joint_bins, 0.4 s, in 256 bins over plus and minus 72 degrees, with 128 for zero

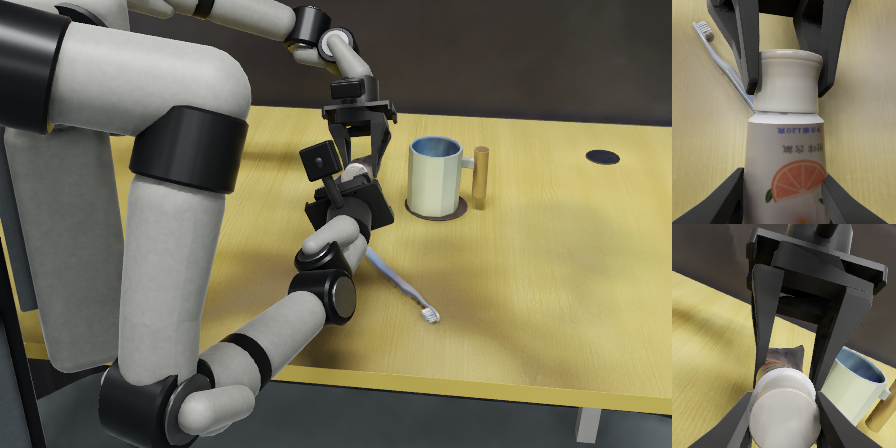R joints 17 25 -35 -115 -19 -19 -21, 371 124 135, 45 89 7, 80 -44 41, 30. L joints -37 56 -47 -84 12 -33 -77, 405 168 122, -26 -64 -73, -84 52 -16, 35. Camera -72 -852 685, 34 80 -50, 92 -39 0

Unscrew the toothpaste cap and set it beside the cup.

113 130 133 130 73 103 129 0 128 128 128 128 128 128 128 0
